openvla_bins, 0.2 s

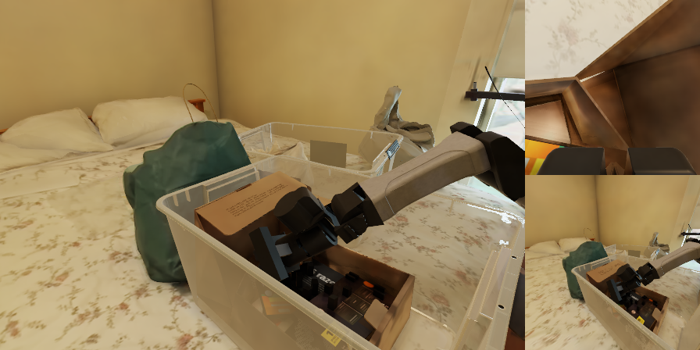R 1 204 621, -74 52 43, -38 -85 37, 0. Camera 449, 0 -91 -42

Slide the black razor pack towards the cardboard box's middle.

128 128 128 128 128 127 0
